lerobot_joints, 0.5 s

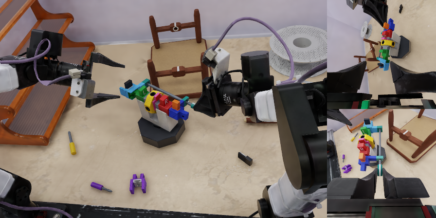R joints 11 77 30 17 -49 -11, 291 -122 122, 41 85 -33, 85 -49 -19, 16. L joints -17 76 51 -17 55 90, 304 86 195, 15 -91 -39, -65 21 -73, 77. Camera -250 -196 701, 65 21 -73, 14 -98 -16
{"right_j1.pos": 10.9, "right_j2.pos": 76.5, "right_j3.pos": 30.2, "right_j4.pos": 17.2, "right_j5.pos": -49.2, "right_j6.pos": -11.3, "right_grip.pos": 18, "left_j1.pos": -17.0, "left_j2.pos": 76.0, "left_j3.pos": 51.2, "left_j4.pos": -16.9, "left_j5.pos": 55.0, "left_j6.pos": 90.0, "left_grip.pos": 87}

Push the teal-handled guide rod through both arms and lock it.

{"right_j1.pos": 10.9, "right_j2.pos": 77.7, "right_j3.pos": 30.8, "right_j4.pos": 17.6, "right_j5.pos": -49.6, "right_j6.pos": -9.9, "right_grip.pos": 0, "left_j1.pos": -17.0, "left_j2.pos": 76.0, "left_j3.pos": 51.2, "left_j4.pos": -16.9, "left_j5.pos": 55.0, "left_j6.pos": 90.0, "left_grip.pos": 87}
